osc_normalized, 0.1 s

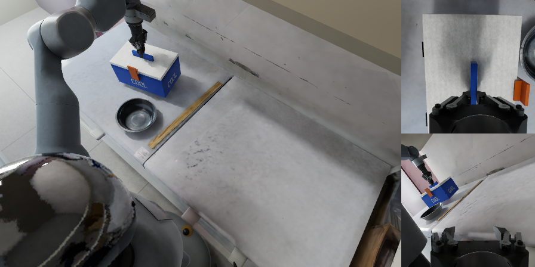R 132 -224 101, 62 75 -22, 58 -63 -52, 71. L 544 588 183, -2 7 -100, -96 -29 0, 12. Camera 117 -136 883, 36 31 -88, 65 -76 0

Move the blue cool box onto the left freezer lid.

[-0.048, 0.030, -0.043, 0.028, 0.016, 0.016, -0.36, -0.004, 0.048, -0.060, -0.005, 0.001, 0.018, 1.00]
